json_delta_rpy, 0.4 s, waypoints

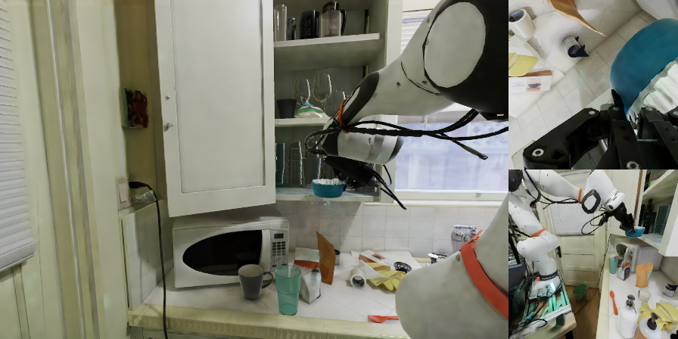R 489 -277 416, 59 -29 -75, 80 34 49, 12. Camera -83 414 569, 86 -50 -10, -50 -86 -2

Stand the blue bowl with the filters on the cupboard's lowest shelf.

{"arm": {"position": {"x": 4.2, "y": -4.7, "z": 0.0}, "rotation": {"roll": 0.0, "pitch": 0.2, "yaw": -0.3}}}
